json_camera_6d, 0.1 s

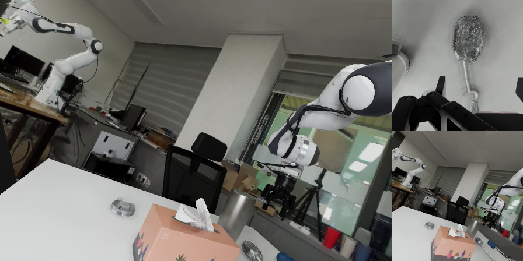R 316 344 803, -43 90 -10, 86 44 25, 84. Camera 308, 44 -89 8
{"arm": {"position": [0.316, 0.344, 0.803], "rotation": [-0.273, -0.024, 0.962, 0.859, 0.444, 0.255], "gripper": 0.084}}

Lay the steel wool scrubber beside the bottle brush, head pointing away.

{"arm": {"position": [0.315, 0.344, 0.803], "rotation": [-0.272, -0.024, 0.962, 0.857, 0.449, 0.254], "gripper": 0.084}}
